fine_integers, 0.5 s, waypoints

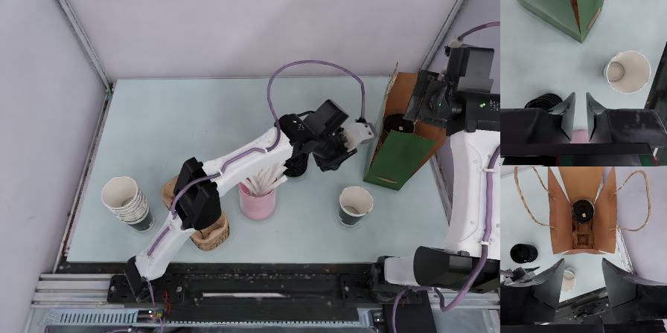R 311 -366 355, 69 -24 -68, -32 -95 0, 60. L 300 -199 165, 17 -66 -74, -97 -23 -1, 17. Camera -171 7 957, 50 3 -86, 1 -100 -3
31088,-36556,35492,27258,-4464,11904,5982,30037,-19868,16536,20203,-16007,7981,1731

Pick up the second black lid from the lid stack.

31084,-36574,35502,27251,-4466,11904,5988,34884,-14996,21539,19683,-16206,8802,1834
